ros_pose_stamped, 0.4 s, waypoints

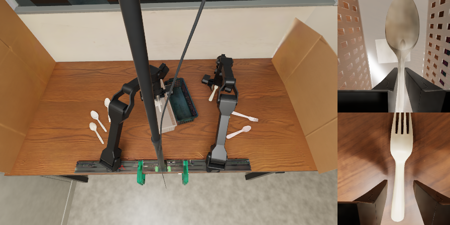R 476 -324 24, 0 -1 -100, -44 -90 1, 33. L 380 40 63, 1 -1 -100, 23 -97 1, 7. Camera -171 -39 915, 48 1 -88, 1 -100 -1
right_pose: {position: {x: 0.4761, y: -0.3237, z: 0.0242}, orientation: {x: 0.974, y: -0.225, z: 0.003, w: 0.005}}
right_gripper: {position: 0.0328}
left_pose: {position: {x: 0.3803, y: 0.0402, z: 0.0627}, orientation: {x: 0.993, y: 0.116, z: 0.005, w: 0.007}}
left_gripper: {position: 0.0070}

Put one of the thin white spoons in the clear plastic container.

right_pose: {position: {x: 0.4762, y: -0.3235, z: 0.0183}, orientation: {x: 0.974, y: -0.226, z: 0.009, w: 0.004}}
right_gripper: {position: 0.0316}
left_pose: {position: {x: 0.3806, y: 0.0402, z: 0.0541}, orientation: {x: 0.994, y: 0.114, z: 0.004, w: 0.006}}
left_gripper: {position: 0.0000}
